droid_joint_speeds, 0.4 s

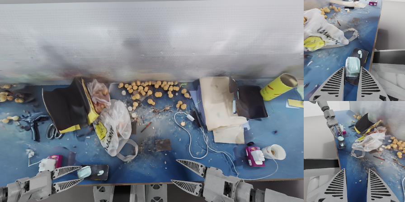R joints -127 -71 46 -115 39 -26 69, 148 -268 185, 28 69 -66, 93 -38 0, 64. L joints 102 80 -1 -119 -40 25 -48, 151 180 53, 20 -64 -74, -95 -31 0, 44. Base. Camera 174 -167 786, 43 -2 -90, -4 -100 0

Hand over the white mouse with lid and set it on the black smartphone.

[0.00, 0.00, 0.00, 0.00, 0.00, 0.00, 0.00, 0.46, -0.05, -0.12, 0.06, 0.02, 0.18, 0.03, -0.07, 0.69, 0.000, 0.000, 0.000]
